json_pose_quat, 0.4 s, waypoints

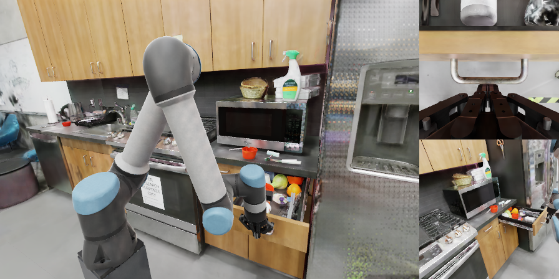R 381 -308 -97, 22 3 -98, 14 -99 0, 1. Camera -204 -552 483, 76 57 -31, 59 -81 -6
{"arm": {"position": [0.381, -0.308, -0.097], "rotation": [0.008, -0.991, -0.070, -0.111], "gripper": 0.001}}

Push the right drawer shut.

{"arm": {"position": [0.408, -0.304, -0.097], "rotation": [0.007, -0.989, -0.069, -0.129], "gripper": 0.000}}
